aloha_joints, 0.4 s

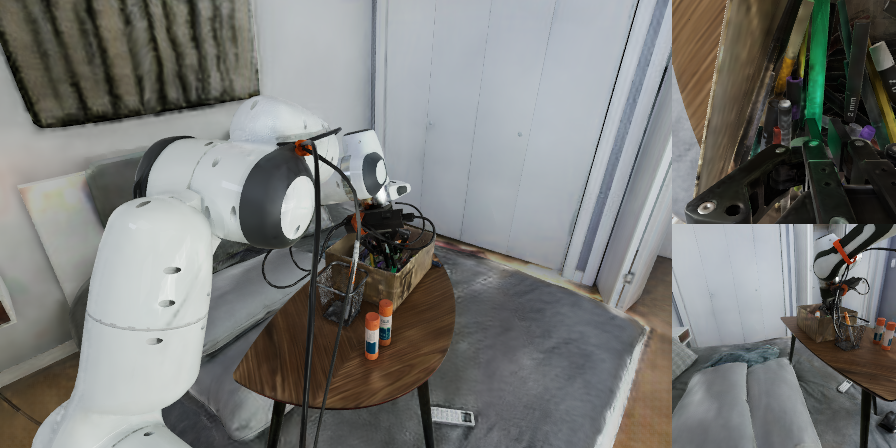R joints 2 22 6 -95 -20 121 1, 682 30 62, 8 -25 -97, -29 92 -26, 13. Camera -55 -319 603, 72 51 -47, 57 -82 -2
[0.038, 0.384, 0.099, -1.662, -0.345, 2.104, 0.015, 0.15]

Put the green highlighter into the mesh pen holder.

[0.046, 0.398, 0.088, -1.672, -0.382, 2.137, 0.050, 0.16]
